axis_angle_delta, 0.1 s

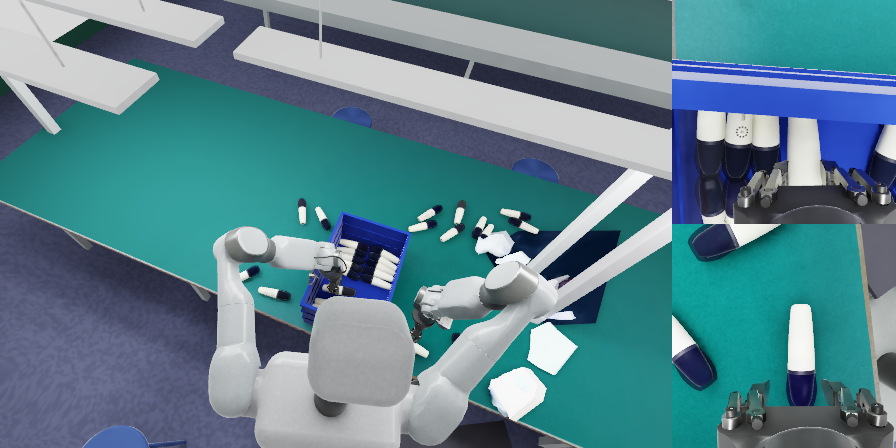R 312 -293 90, -4 2 -100, -91 41 4, 56. L 466 7 83, -2 -17 -99, 99 -14 0, 33. Camera -108 1 1444, 55 3 -83, 9 -100 3

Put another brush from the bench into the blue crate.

right position: -0.5 -0.1 -0.7; rotation: 0.95 0.07 -0.30 0.3; gripper: 5.8
left position: -0.1 0.2 -0.2; rotation: 0.67 -0.07 -0.74 2.5; gripper: 2.0
